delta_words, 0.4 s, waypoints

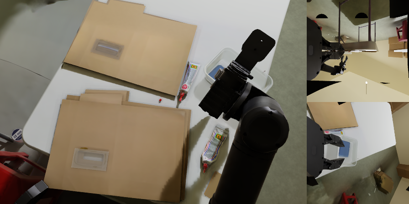R 223 673 295, 33 83 44, 78 2 -62, 53. L -290 760 34, 69 0 72, 0 -100 0, 2. Camera 767, 0 94 34, 100 0 0

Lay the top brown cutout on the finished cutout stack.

R right 0 tipaway 0 close 1 L right 1 up 19 close 2
